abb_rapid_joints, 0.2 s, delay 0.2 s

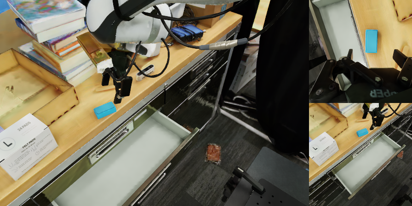R joints 8 17 -8 -114 27 134 87, 623 67 419, 9 32 -94, 96 -26 0, 84. Camera 165 355 935, 47 -50 -73, -73 -69 0
MoveAbsJ [8.1,16.7,-7.6,-114.1,27.4,133.9,86.8], vmax, fine, tool0;
g_MoveTo 83.7;

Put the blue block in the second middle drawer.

MoveAbsJ [8.3,17.8,-7.7,-112.8,28.4,133.4,86.3], vmax, fine, tool0;
g_MoveTo 83.3;
